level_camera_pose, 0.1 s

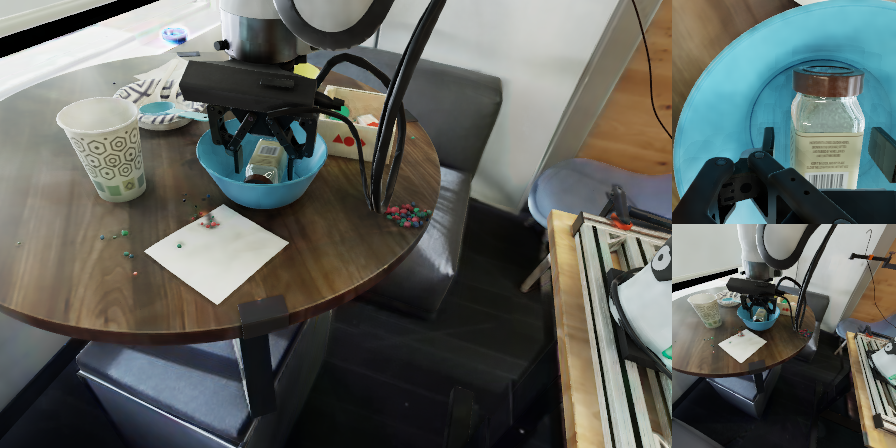R -71 343 487, 0 100 0, -99 0 10, 71. Camera 372, 6 67 74, 100 -9 0
R482586372500600500401500510071

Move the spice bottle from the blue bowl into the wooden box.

R482586372500600500401500510067
